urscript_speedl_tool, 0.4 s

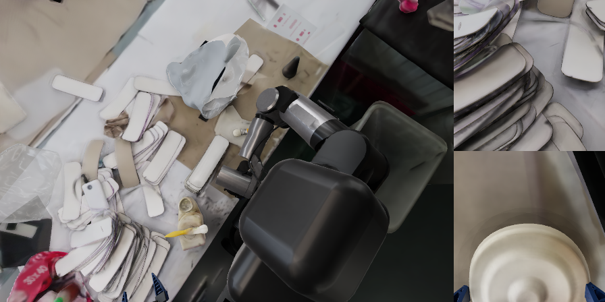R 31 990 14, 1 100 0, 49 0 -87, 66. L -280 793 -311, -42 59 69, 83 -4 55, 101. Camera 1037, 0 99 16, 100 0 0

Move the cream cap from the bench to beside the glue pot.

speedl(in_tool([-0.007, 0.002, 0.046, 0.00, 0.00, -0.02]), a=5) # right
rq_move(131) # right
speedl(in_tool([0.000, 0.000, 0.000, 0.00, 0.00, 0.00]), a=5) # left
rq_move(0) # left
